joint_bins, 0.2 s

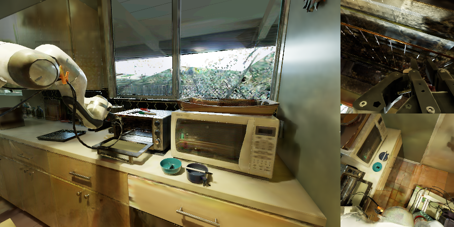R joints -31 19 50 -113 -103 152 81, 719 187 177, 83 -8 -55, -13 94 -32, 19. Camera 33 -602 431, 86 49 -17, 49 -87 0

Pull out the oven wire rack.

129 128 127 128 128 128 128 55
